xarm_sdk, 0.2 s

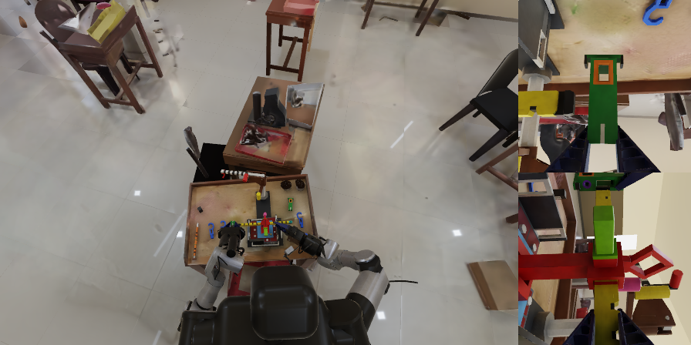R 431 -58 147, 50 87 0, 1 -1 100, 20. L 434 154 175, 70 0 -72, 1 100 1, 22. Camera 51 19 1338, 50 -1 -87, -4 -100 -2
right.set_servo_cartesian([430.6, -58.0, 146.8, 89.9, -0.9, 150.2])
right.set_gripper_position(163)
left.set_servo_cartesian([434.0, 154.4, 175.1, 179.4, 44.1, 179.1])
left.set_gripper_position(179)

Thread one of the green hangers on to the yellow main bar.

right.set_servo_cartesian([430.4, -57.9, 146.7, 89.9, -0.9, 150.1])
right.set_gripper_position(0)
left.set_servo_cartesian([432.0, 151.9, 174.8, 181.7, 44.8, 182.2])
left.set_gripper_position(0)
